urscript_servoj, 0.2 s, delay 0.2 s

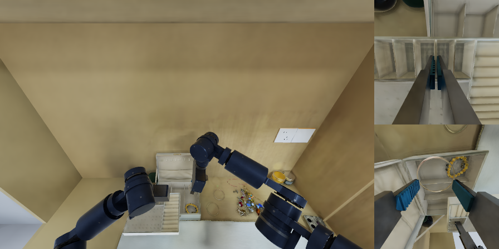R joints 162 -117 36 39 50 -92 -28, 530 -29 114, 1 20 -98, -100 9 1, 55. L joints -112 -104 153 -104 0 120 -64, 469 154 92, 26 0 -97, 1 -100 0, 3. Torso joints 556. Base. Camera 145 1 716, 85 0 -52, 0 -100 0
servoj([2.8187, -2.0491, 0.6317, 0.6778, 0.8692, -1.6078, -0.4932]) # right
rq_move(102) # right
servoj([-1.9606, -1.8167, 2.6702, -1.8099, -0.0066, 2.0864, -1.1242]) # left
rq_move(246) # left
set_torso([0.556])
set_base([0.000, 0.000, 0.0000])

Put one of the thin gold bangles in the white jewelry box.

servoj([2.8339, -2.0741, 0.6098, 0.6472, 0.9062, -1.5909, -0.5755]) # right
rq_move(117) # right
rq_move(255) # left
